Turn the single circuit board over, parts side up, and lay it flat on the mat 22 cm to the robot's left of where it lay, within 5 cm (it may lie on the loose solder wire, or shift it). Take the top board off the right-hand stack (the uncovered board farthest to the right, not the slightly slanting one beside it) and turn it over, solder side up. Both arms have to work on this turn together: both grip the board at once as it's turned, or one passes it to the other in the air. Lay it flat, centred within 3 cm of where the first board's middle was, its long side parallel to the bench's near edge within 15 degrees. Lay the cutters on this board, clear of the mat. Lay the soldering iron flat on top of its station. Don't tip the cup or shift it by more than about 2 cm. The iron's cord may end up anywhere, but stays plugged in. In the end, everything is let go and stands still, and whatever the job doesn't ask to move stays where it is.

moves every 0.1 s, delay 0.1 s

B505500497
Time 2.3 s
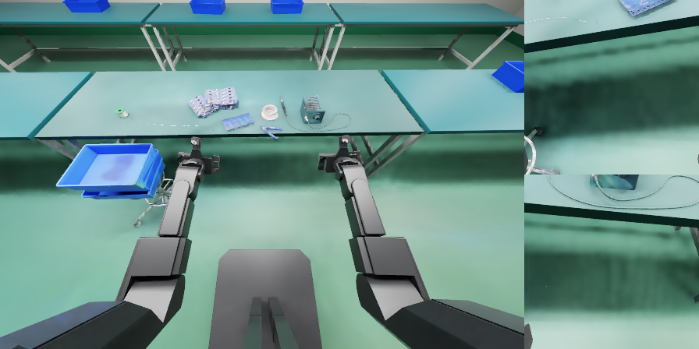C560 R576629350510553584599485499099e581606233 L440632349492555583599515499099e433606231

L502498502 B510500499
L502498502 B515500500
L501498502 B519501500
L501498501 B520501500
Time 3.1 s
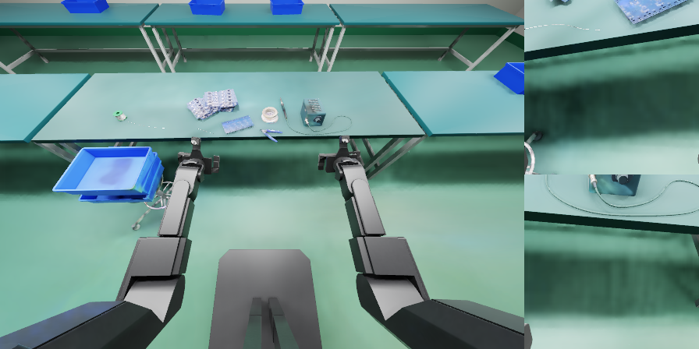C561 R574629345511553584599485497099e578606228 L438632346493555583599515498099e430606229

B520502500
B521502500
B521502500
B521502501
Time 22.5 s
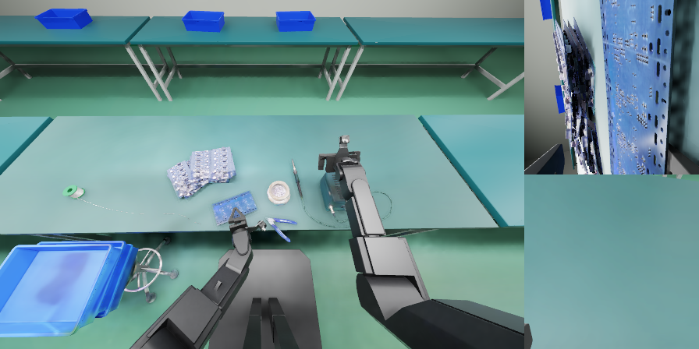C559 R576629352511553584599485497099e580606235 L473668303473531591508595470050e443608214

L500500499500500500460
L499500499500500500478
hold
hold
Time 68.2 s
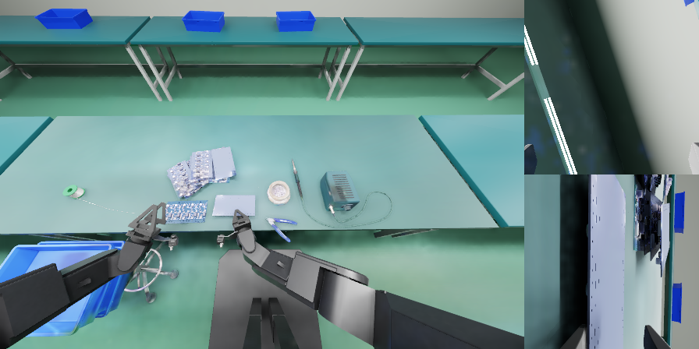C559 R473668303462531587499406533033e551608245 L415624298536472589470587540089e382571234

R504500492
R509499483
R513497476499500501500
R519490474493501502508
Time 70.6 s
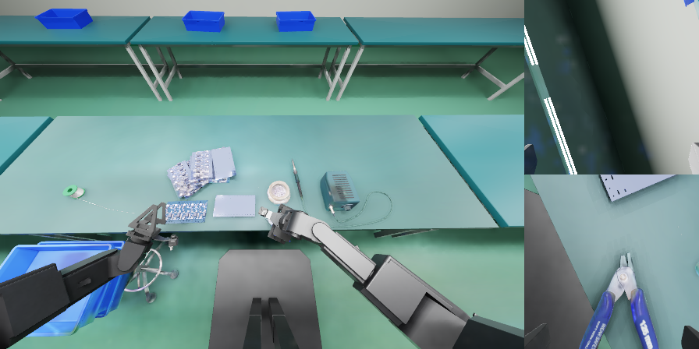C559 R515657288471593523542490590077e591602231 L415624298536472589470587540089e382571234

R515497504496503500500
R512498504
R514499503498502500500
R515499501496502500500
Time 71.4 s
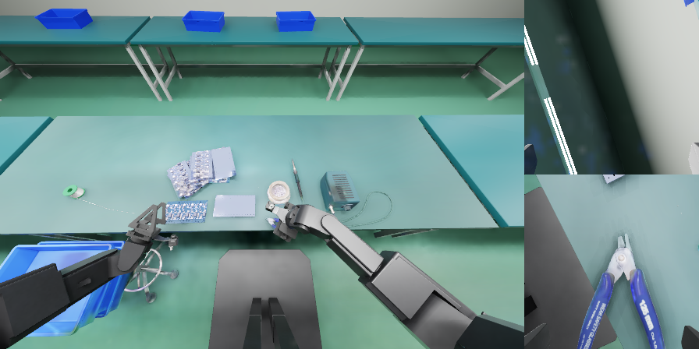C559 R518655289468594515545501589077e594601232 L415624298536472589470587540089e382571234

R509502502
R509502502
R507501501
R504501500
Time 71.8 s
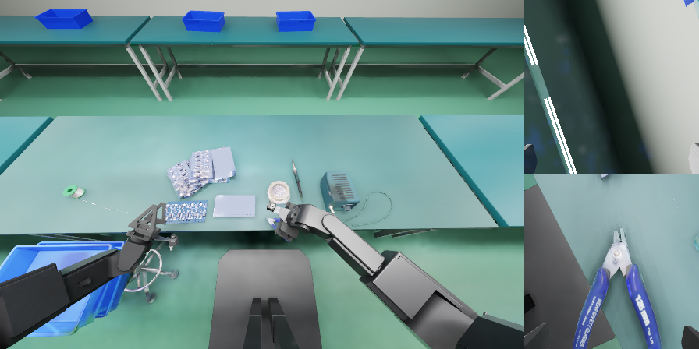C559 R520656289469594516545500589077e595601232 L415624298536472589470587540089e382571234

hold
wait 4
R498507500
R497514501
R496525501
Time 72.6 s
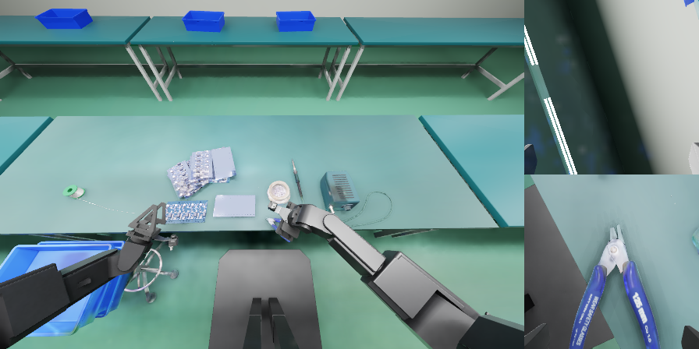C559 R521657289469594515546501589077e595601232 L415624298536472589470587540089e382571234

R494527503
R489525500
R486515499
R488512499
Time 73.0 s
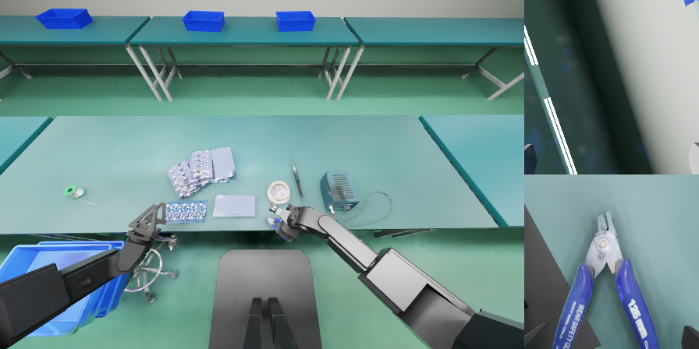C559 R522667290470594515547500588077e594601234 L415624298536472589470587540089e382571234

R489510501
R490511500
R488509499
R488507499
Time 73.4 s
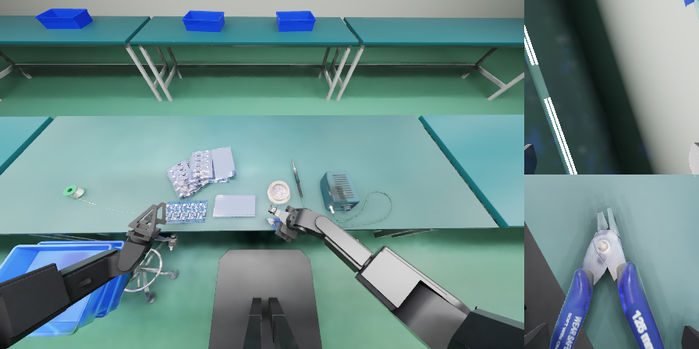C559 R522671290470594515546501589077e593601234 L415624298536472589470587540089e382571234

R489505500
R489505501
R489505500
R489504501
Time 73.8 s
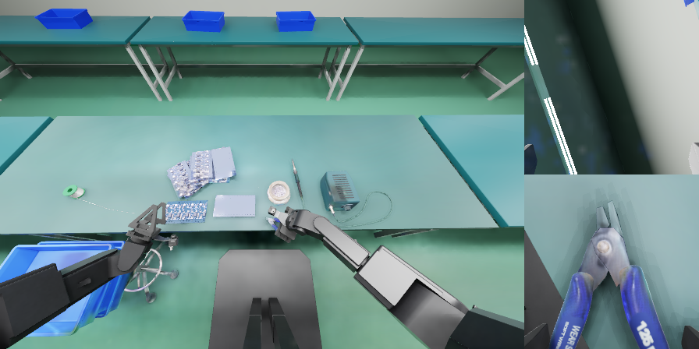C559 R522674290470594515546501589078e592602235 L415624298536472589470587540089e382571234

R489502500501499500460
R489501501501499500460
R489501499500499501460
R491498503502501501460e492503500
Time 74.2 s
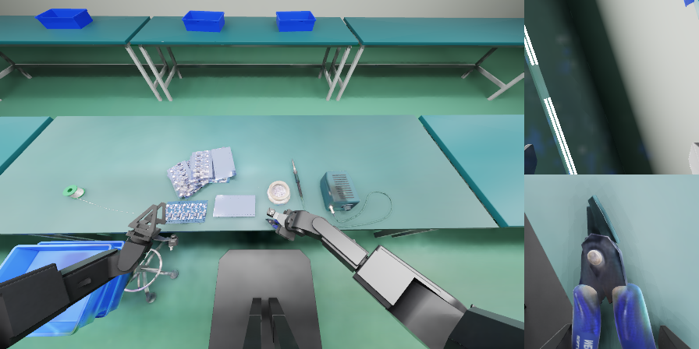C559 R521674289470594514544501590050e591602235 L415624298536472589470587540089e382571234

R492498502501501500460
R492498502501501500460
R492498503
R492498502
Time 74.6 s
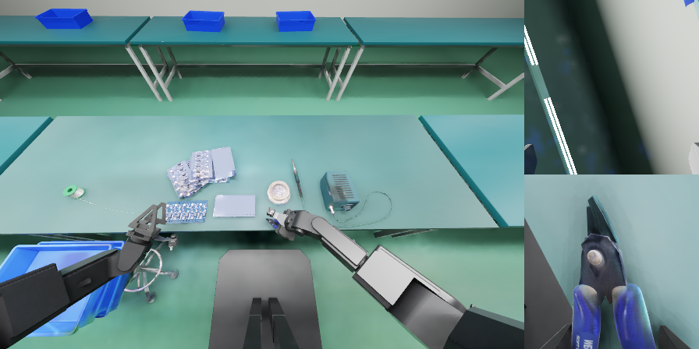C559 R521674289470595514545501590050e591602235 L415624298536472589470587540089e382571234

R492498502
R492498502
R492498502
R492498502
R492498502
R492498503
R492491503
R492485503
R486475506502499502490
R478466507502496503490
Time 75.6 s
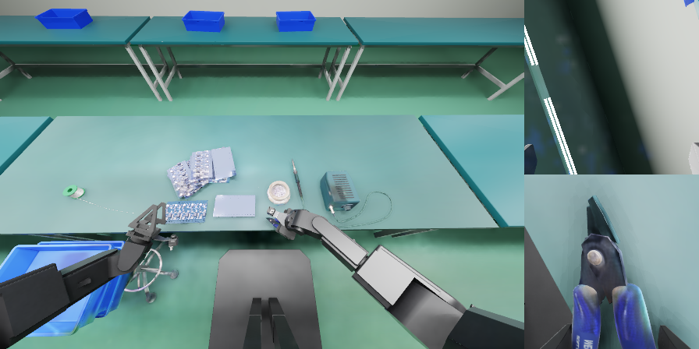C559 R522674290472595514545500589049e591602235 L415624298536472589470587540089e382571234

R466472512502493503490
R457479519503491504490
R454485520503491504490
R454493513501491503490
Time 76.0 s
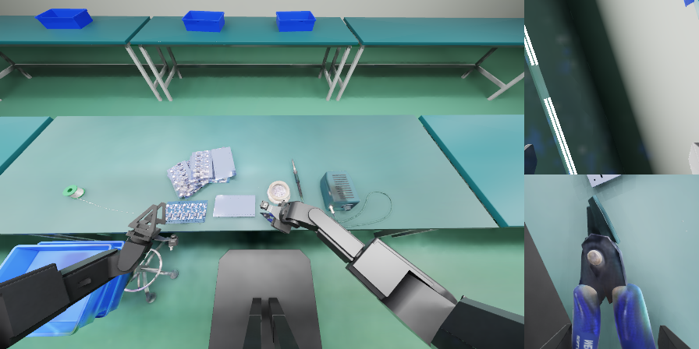C559 R513665295470594513538499592049e588603241 L415624298536472589470587540089e382571234

R459499509499490501490
R457499513500490500490
R454496516501490501490
R454496514500489501490
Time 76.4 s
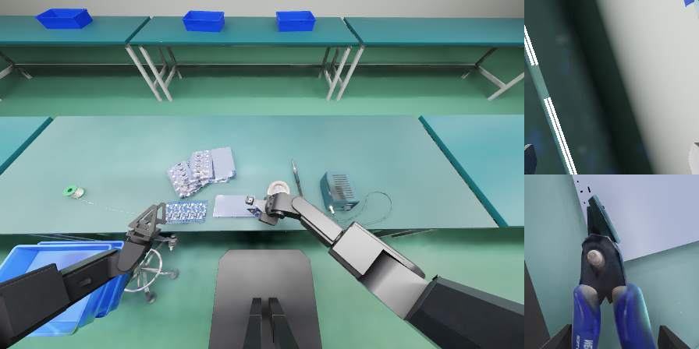C559 R500664300468594509527500596049e578603252 L415624298536472589470587540089e382571234

R457498513500490500490
R457498515500490500490
R456498514501489500490
R458498514501490500490
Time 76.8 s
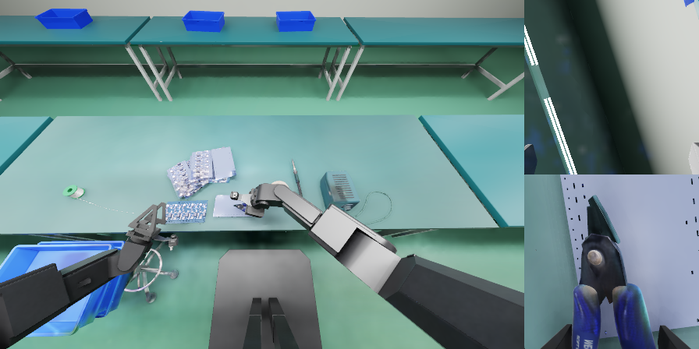C559 R487664306467594504514501599049e567601263 L415624298536472589470587540089e382571234

R471498507501493500490
R477502505501494499490
R478505503500494499490
R475503506500494500490
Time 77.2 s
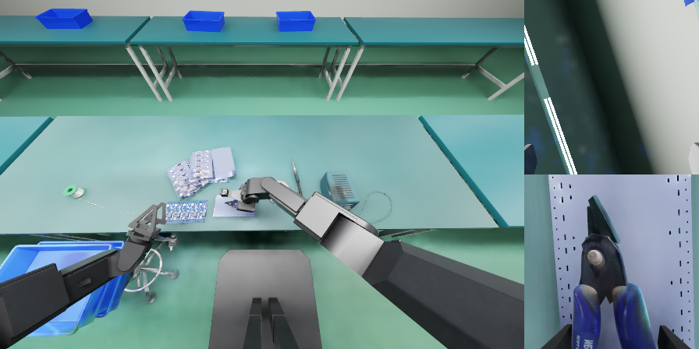C559 R478665310466594501506501600049e558597272 L415624298536472589470587540089e382571234

R475498505501495501490
R485503502501496499490
R490507498501497499490
R491507497
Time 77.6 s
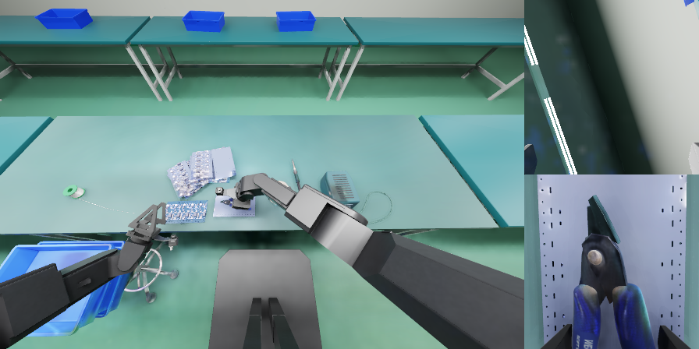C559 R474666312466594500502501600049e553594277 L415624298536472589470587540089e382571234

R489505498e491493509
R490505497e491493509
R492506496
R493508496
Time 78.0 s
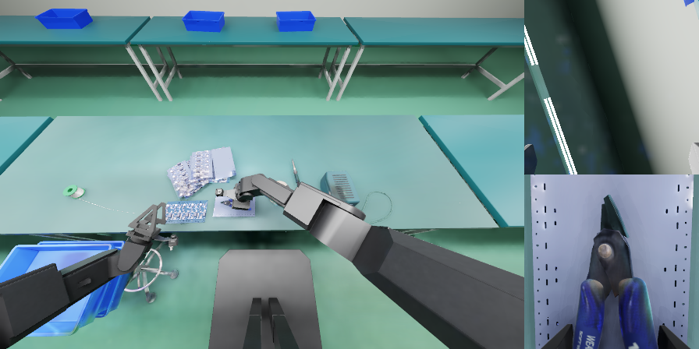C559 R473668313466594500501501600049e551593279 L415624298536472589470587540089e382571234

R493506494
R494504494500498499532
R494502495501498499532
R494502495501498499529
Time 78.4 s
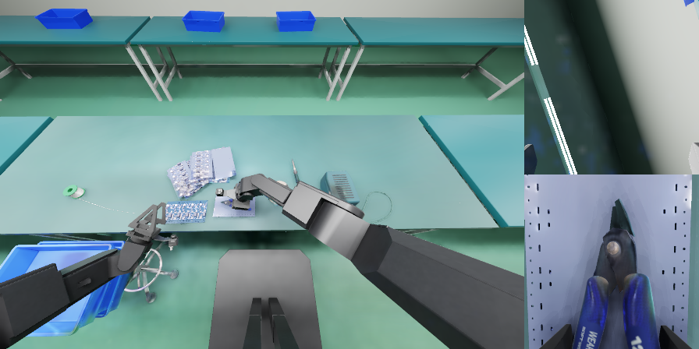C559 R473670313466594500501501600061e550592280 L415624298536472589470587540089e382571234

R491499495501498500509
R491499495
R491498495
R494499496
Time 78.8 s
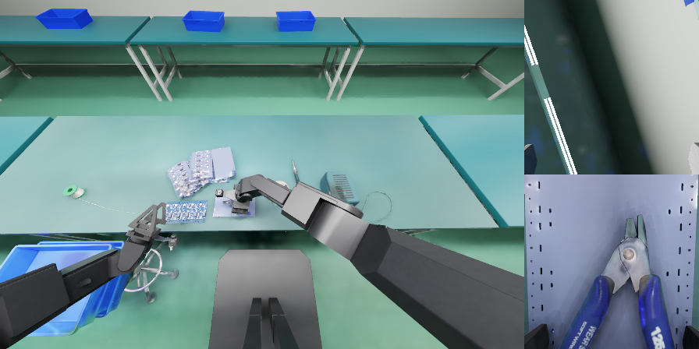C559 R472670313466594500501500600079e550592280 L415624298536472589470587540089e382571234

R498501498
R500501498
R499501498
hold
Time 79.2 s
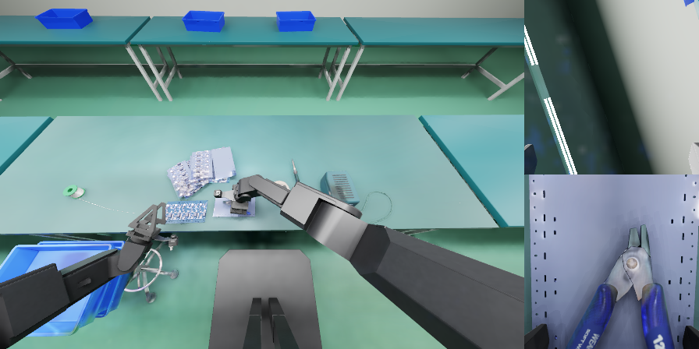C559 R471670312466594500500500600079e549592280 L415624298536472589470587540089e382571234

hold
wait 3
R500493500
R500486500
R503473503500503502500
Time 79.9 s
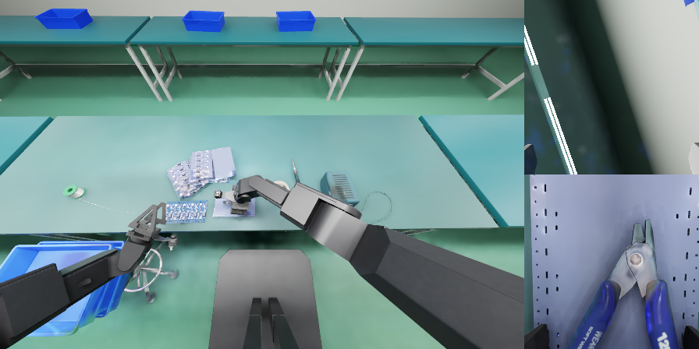C559 R472670311468595500499500600079e550592279 L415624298536472589470587540089e382571234

R507463508501506504500
R524468515503512504500
R534475517503517504500
R525485510501511503500
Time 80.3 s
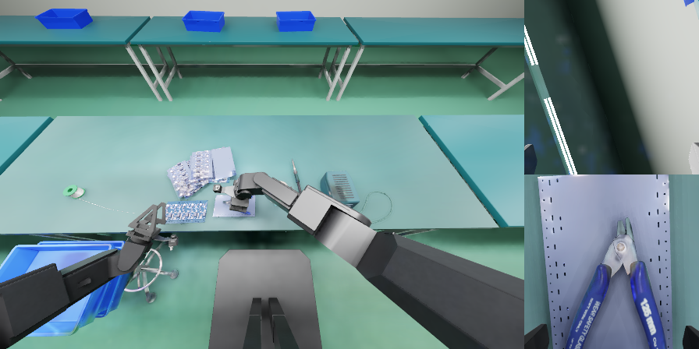C559 R473660313467595503507499600079e555595276 L415624298536472589470587540089e382571234

R524485510502511503500
R528482515502516504500
R526485512502512504500e526503489
R534490513502513501500e527502489
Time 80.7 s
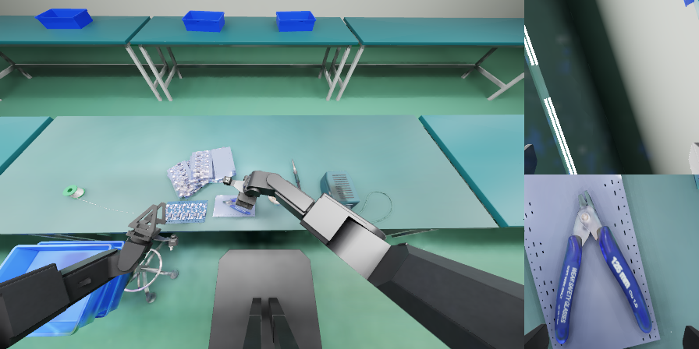C559 R483655316465593511528499596079e564599268 L415624298536472589470587540089e382571234

R535486516503516502500
R524486510502511503500
R530492510501513502500
R534492516502518503500
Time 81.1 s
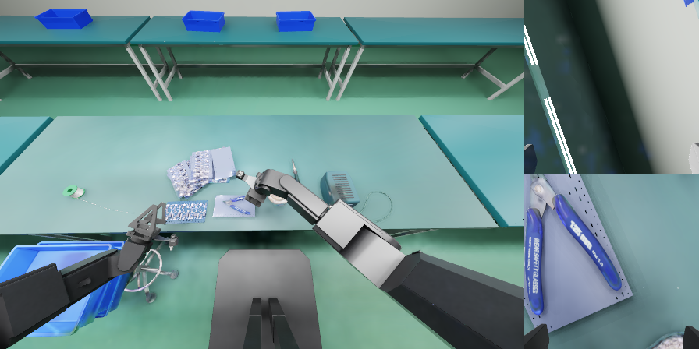C559 R492653319467593518542497591079e571600264 L415624298536472589470587540089e382571234

R529494511502512502500
R533497511502512501493
R535495516503517502493
R530495512502512502495
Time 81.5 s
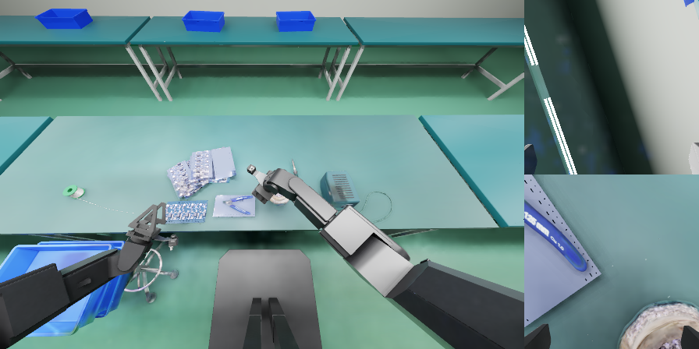C559 R501652323469592525558498581077e574602259 L415624298536472589470587540089e382571234

R534498511502512500500
R537495516503517501500
R530495512503513501500
R533496511503513501492
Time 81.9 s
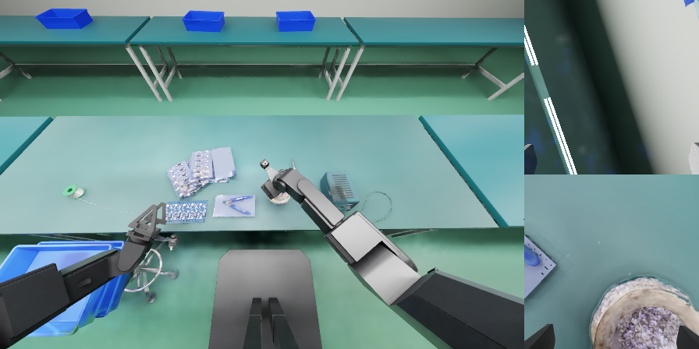C559 R512652327473591533575498566072e577603253 L415624298536472589470587540089e382571234

R537495515503517501492
R531495512502512500500
R533495513503512500500
R538495515503517501500
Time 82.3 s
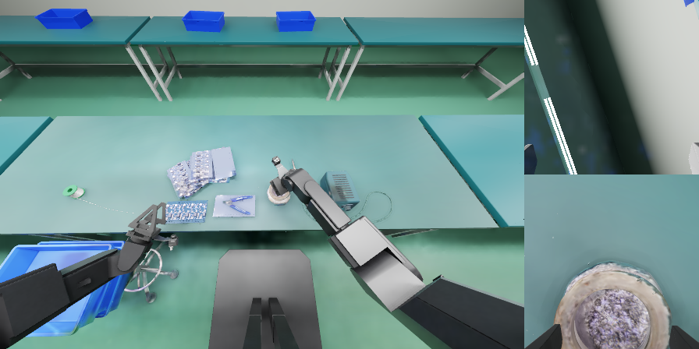C559 R520653330478590538585498553063e578604250 L415624298536472589470587540089e382571234

R532496512502513501500
R530496511503512501492
R533496513503514501492
R532497511502513500500
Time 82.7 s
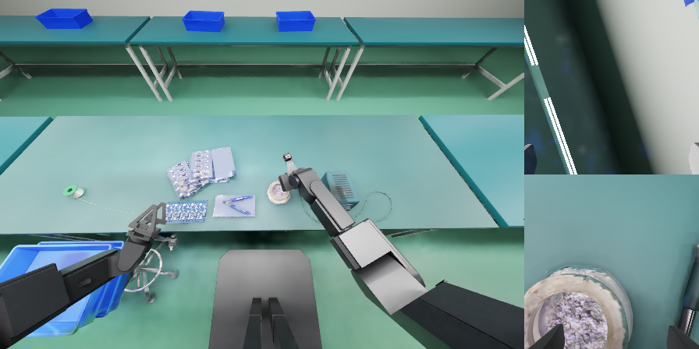C559 R531652335485588544594499534057e579604247 L415624298536472589470587540089e382571234

R526497509501510500500
R523497508501509500500
R522498507501509501500
R519499506501507501500
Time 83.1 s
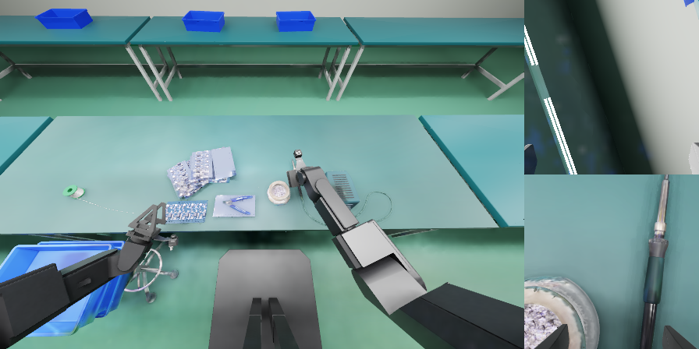C559 R538652338490588547597499523055e579604246 L415624298536472589470587540089e382571234

R516500504501506501500
R513500503500505500500
R512501503500505500495
R511500504500505501495
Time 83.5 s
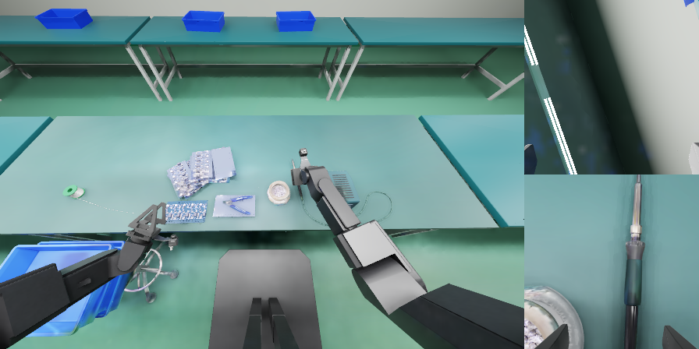C559 R543651339493587549599499515054e579605245 L415624298536472589470587540089e382571234

R511500504500505501500
R509499504500504501500
R506499503
R504498503
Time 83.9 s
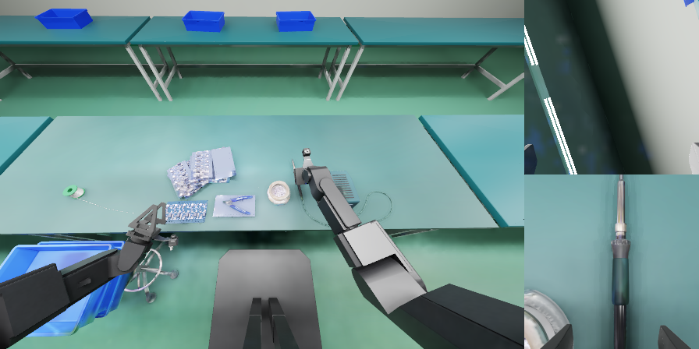C559 R546652340495587549599499510050e579605245 L415624298536472589470587540089e382571234

R503498503
R503498503
R502498503
R501499502
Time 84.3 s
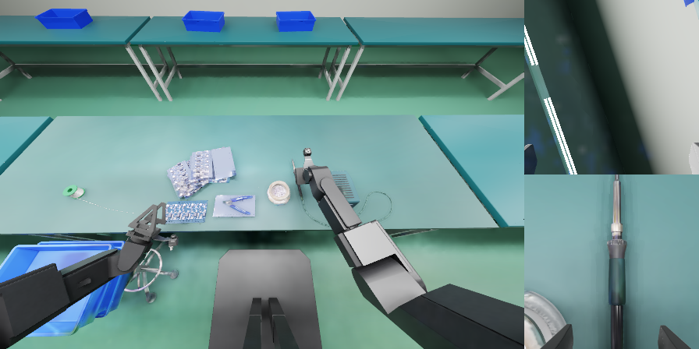C559 R546652340496587549600499510050e579605245 L415624298536472589470587540089e382571234

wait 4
R500506503
R500514506
R500526510
R500530511
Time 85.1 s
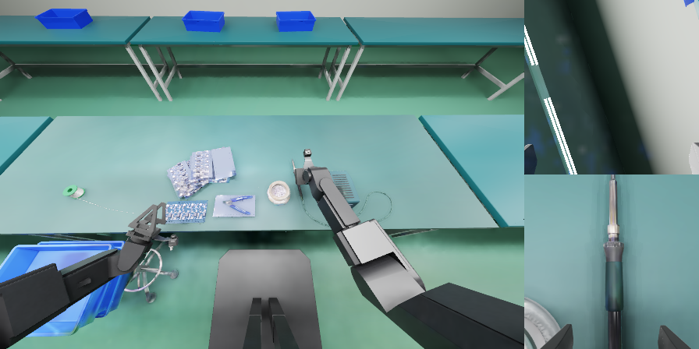C559 R547656342496586550600500509050e579604246 L415624298536472589470587540089e382571234

R500529508
R501520504
R501516503499499500500
R499514504
